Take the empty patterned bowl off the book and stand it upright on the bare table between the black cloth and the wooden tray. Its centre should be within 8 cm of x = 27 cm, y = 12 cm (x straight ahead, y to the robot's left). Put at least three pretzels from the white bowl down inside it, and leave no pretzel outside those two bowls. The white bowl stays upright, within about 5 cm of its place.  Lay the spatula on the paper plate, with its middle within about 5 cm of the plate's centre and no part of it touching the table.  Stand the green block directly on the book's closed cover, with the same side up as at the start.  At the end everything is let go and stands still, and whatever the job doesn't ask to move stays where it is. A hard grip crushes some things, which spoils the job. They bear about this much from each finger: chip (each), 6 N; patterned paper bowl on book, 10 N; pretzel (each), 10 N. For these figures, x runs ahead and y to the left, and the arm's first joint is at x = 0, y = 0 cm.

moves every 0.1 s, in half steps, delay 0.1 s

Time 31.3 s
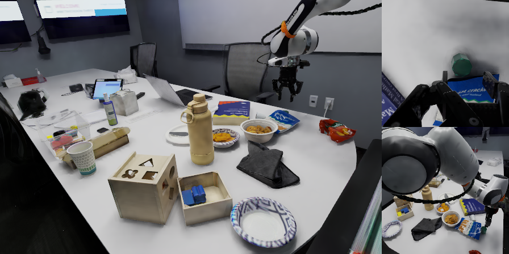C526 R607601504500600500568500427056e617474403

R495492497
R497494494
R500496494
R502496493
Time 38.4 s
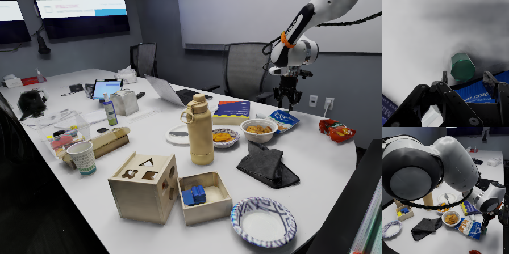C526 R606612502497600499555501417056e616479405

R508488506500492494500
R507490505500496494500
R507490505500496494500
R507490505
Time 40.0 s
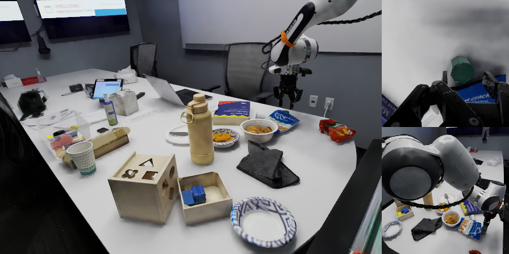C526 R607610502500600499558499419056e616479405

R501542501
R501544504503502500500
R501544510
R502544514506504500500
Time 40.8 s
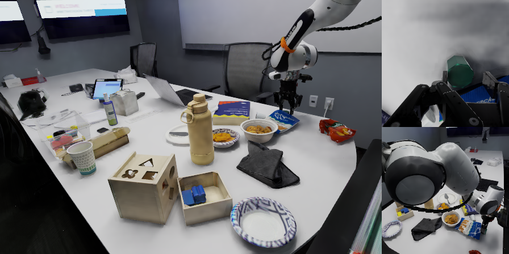C526 R607617500500600496556497417056e617482406

R503520521507500499460
R503518521507500499460
R503518519507500499460
R503520516506500500462
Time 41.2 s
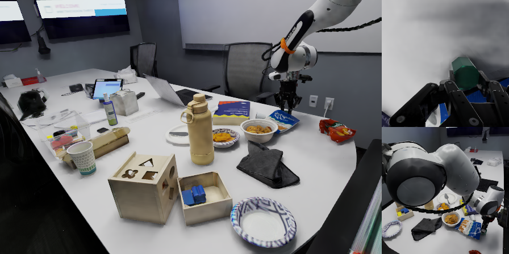C526 R607618501500600497556498417038e617483407

R502520511504500499462
R500520506503500500462
R500520503
R500520503
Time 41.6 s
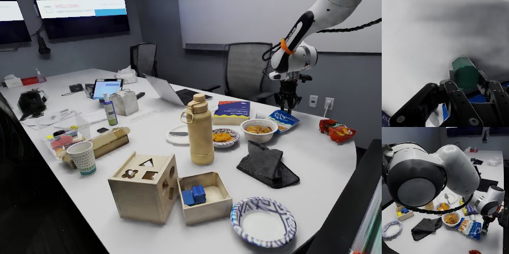C526 R608618502500600499556499417038e617484407

R499520501
R499520501
R499520501
R499518501
R499518501
R499518501
R499518501
R499518501
R500506500
R501494501
R501478501
R501460501
R501430501
R501402499
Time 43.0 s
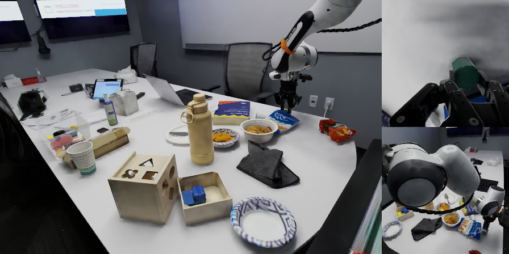C526 R608617503500600500555500417038e617483407

R500378492
R500366482
R496394469493498501490
R494426460491500502490
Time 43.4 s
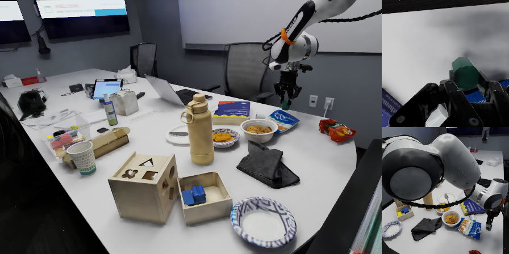C526 R609605508501600503556502417038e616478405

R493458456490500504490
R493476456490500504490
R492480459491500505490
R492478461491500505490
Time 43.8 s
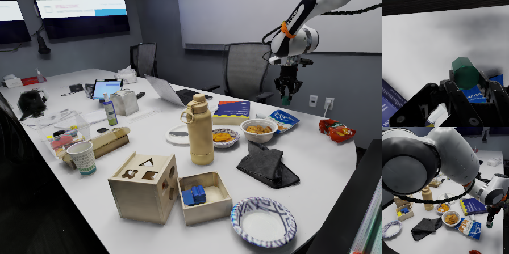C526 R609600507502600503556501417038e616474403

R495476467493500504490
R496478474494500503490
R495484483
R495494491
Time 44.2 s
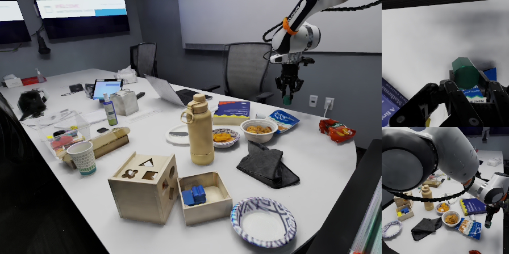C526 R609598504501600500555499417038e617472402

R497502497
R500508503
R500508506
R501506507
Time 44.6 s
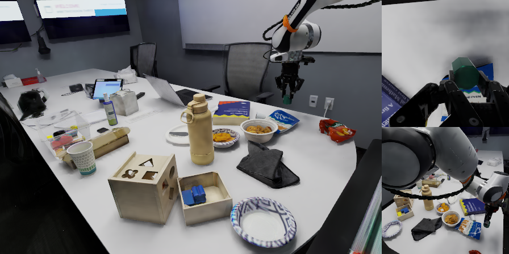C526 R608597502500600499555499417038e617470401

R502504509
R502504509
R502504509
R501504510
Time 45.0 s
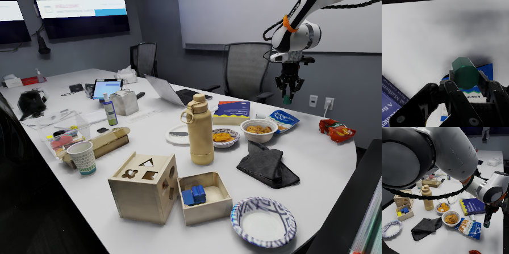C526 R608597502500600499556499417038e617470401

R501504510
R453502513
R404500519503502500490
R360498521
R334498522501506499490
R329498522500508500490
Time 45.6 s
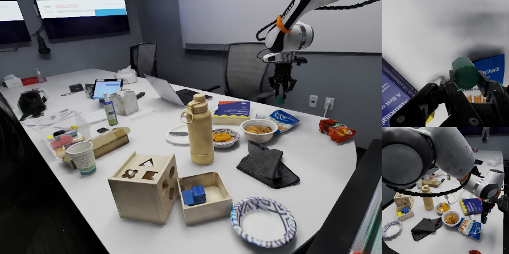C526 R596596503499600500557500418037e613471402

R336498521499510499490
R343498523499510499490
R347498524497510497490
R347500524497510497490
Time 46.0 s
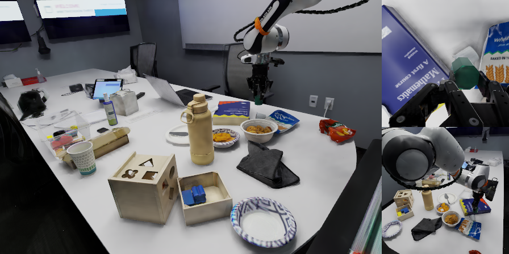C526 R571595505499600500556501417037e602475403

R346502526497512497490
R373520523500510497490
R401538522500510497490
R447556518500508497490
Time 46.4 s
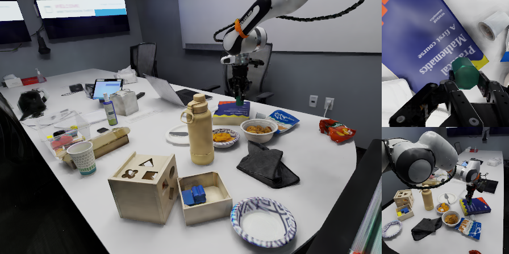C526 R549595507499600500555500416037e592482405

R481564517500508497490
R500558518499508496490
R506548516502508496490
R502528514502506496490
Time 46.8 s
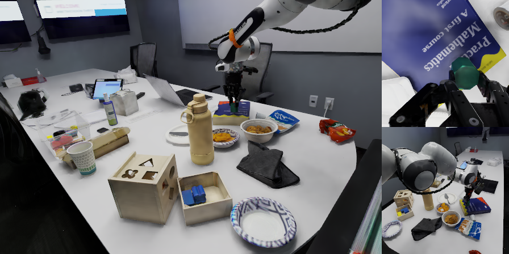C526 R544603507498600499554500416037e589491406

R499512511503504495490
R499502511503504495490
R498500510503504495490
R498500507503504495524
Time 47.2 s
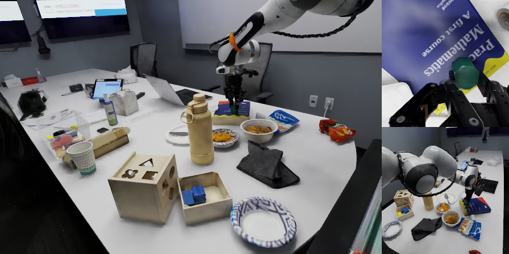C526 R544606508498600499553500415037e589494407

R500502506503504495524
R500502506500504494524
R501502504500502494518
R504502504502502496508
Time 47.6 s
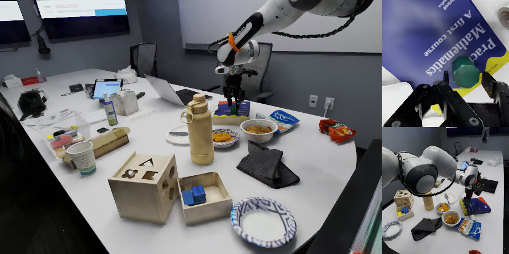C526 R543605508498600499552500414057e588494407

R504502502
R506502500
hold
hold
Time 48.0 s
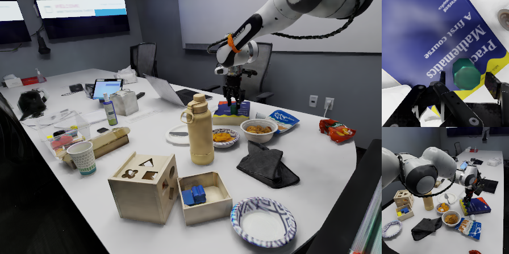C526 R544606509500600500551500414061e587495407

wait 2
R500458497
R500418494
R512396468500488497500
R522388437502478493500
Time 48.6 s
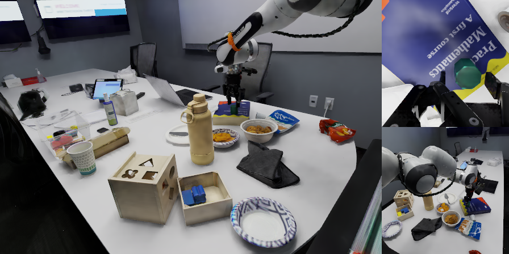C526 R544602511500600501551501414061e588493406

R540422386502462487500
R554458347505448485500
R565490321507440483500
R575512296507434483500
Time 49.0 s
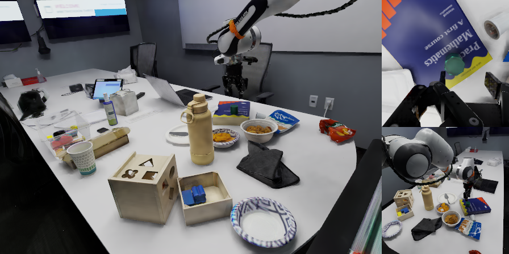C526 R546591505506600507564502423061e589477402

R582532276502432482500
R586542270502432482500
R578548293501446486477
R566540328503460492477
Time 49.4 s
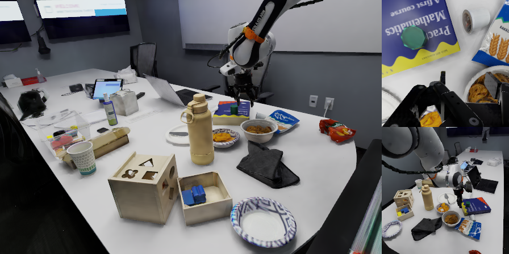C526 R555598482513598514584497446059e592461394

R549532372502478496480
R535528404501490499490
R521518430
R513510448
